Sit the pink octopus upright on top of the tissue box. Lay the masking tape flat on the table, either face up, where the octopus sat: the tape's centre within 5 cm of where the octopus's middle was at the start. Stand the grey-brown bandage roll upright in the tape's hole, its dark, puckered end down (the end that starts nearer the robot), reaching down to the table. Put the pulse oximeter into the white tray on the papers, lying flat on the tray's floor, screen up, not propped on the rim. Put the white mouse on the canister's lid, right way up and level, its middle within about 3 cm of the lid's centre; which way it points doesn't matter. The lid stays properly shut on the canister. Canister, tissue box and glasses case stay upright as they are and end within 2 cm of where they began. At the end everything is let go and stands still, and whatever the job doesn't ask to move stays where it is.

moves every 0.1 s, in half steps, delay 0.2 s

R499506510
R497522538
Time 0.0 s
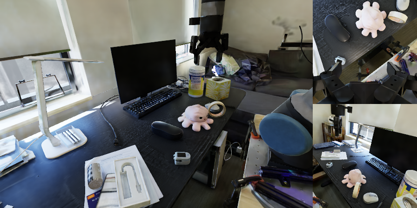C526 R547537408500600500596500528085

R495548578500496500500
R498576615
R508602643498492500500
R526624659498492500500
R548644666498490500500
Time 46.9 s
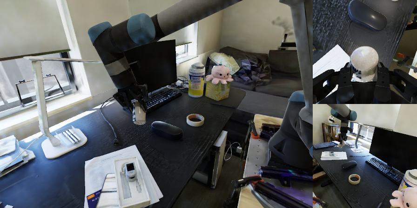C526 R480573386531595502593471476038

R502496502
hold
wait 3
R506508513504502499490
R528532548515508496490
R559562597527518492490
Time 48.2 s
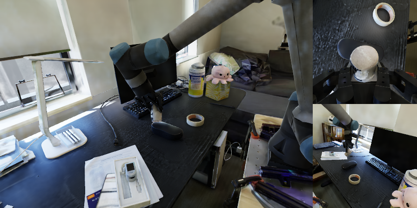C526 R503590417542587526582476448038

R686548603559534486490
R667528574550528487490
R631514547538522489490
R583506526525514493490
R535506509510506497490
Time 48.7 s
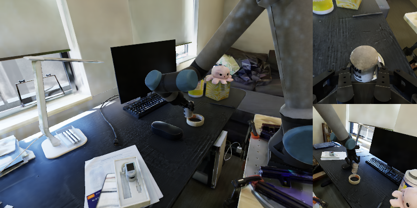C526 R543599439560565547563497423038

R508504501
R500506500
R500506500
R500504500
R500504498
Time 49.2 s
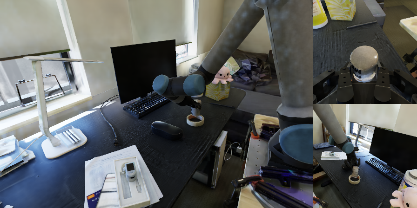C526 R548600441562562548561500421038

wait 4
R498526500
R498570500
R500588498502500498490
R503558496
R500516498
hold
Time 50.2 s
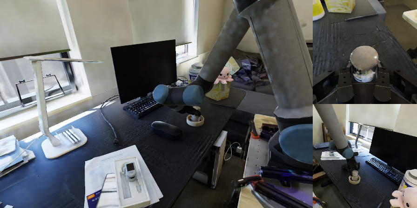C526 R547612441562561549561500421038

hold
hold
hold
R500498500500500500530
R500498500500500500530
R500498500500500500530
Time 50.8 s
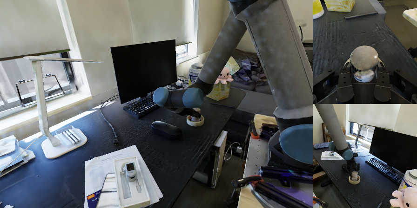C526 R547612440562561549561500421038

R500498500500500502522
R500498500500500502509
hold
R482482487
R465466473
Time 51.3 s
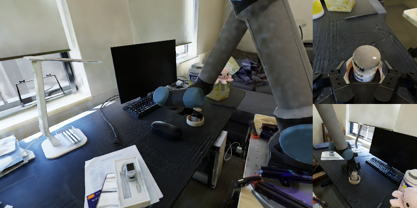C526 R547611440562562549561500421068

R443440458
R434428450
R436410453500500500511
R447404460500502500511
R465418475500502502516
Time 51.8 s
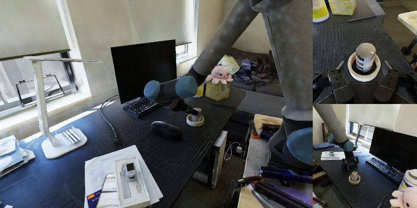C526 R535596431563561548561500421074

R476436483500500502506
R489468492500500502506
R494486497
hold
hold
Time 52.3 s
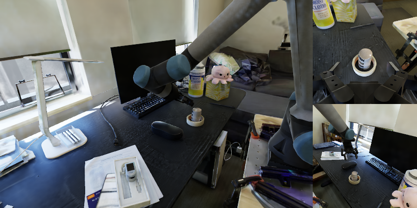C526 R531585428563561548561500421085

hold
hold
hold
hold
hold
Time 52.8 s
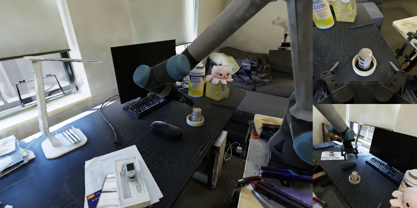C526 R531586428562562548561500421085

hold
hold
hold
hold
hold
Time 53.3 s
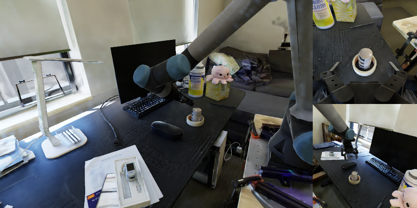C526 R531586428562562548561500421085

hold
hold
hold
hold
hold
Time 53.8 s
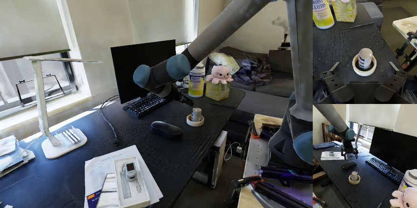C526 R531586428562562548561500421085

done
